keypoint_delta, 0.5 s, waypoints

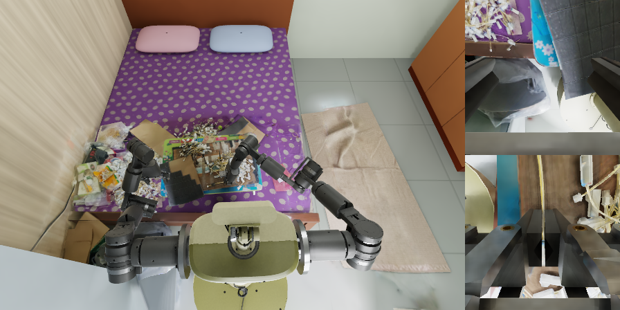R -50 1255 552, -23 97 4, -13 -7 99, 2. L -402 1189 516, 2 100 -5, 100 -2 5, 78. Camera 1299, -1 87 50, 100 1 0

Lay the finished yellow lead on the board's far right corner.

R502455503498499503499500495 L500500500500500500500500500
